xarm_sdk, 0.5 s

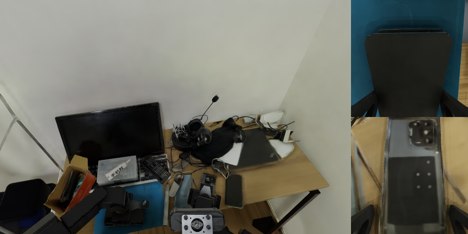R 363 -95 10, 52 -16 -84, -29 -96 0, 87. L 291 245 33, 3 -2 -100, -100 -3 -3, 70. Camera -24 31 946, 69 0 -72, -1 -100 -1
right.set_servo_cartesian([362.9, -94.7, 10.5, 180.0, -33.1, -17.1])
right.set_gripper_position(739)
left.set_servo_cartesian([291.5, 244.9, 32.7, -178.4, -0.9, -88.2])
left.set_gripper_position(593)

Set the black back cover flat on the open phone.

right.set_servo_cartesian([362.0, -95.1, 7.9, 179.6, -32.6, -16.8])
right.set_gripper_position(749)
left.set_servo_cartesian([287.7, 243.8, 16.9, -178.6, -1.1, -88.1])
left.set_gripper_position(489)
